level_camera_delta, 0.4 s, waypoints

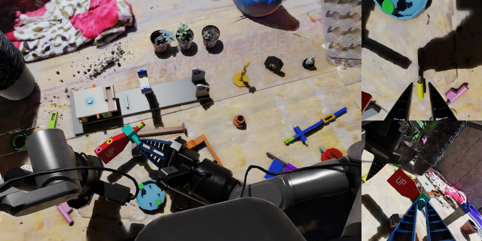R -94 730 175, -87 13 47, 31 -59 74, 13. L -228 795 81, 0 100 0, -29 0 -96, 27. Camera 841, 0 95 31, 100 0 0

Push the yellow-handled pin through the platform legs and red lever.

R500500500500500500487 L501512501500500500501
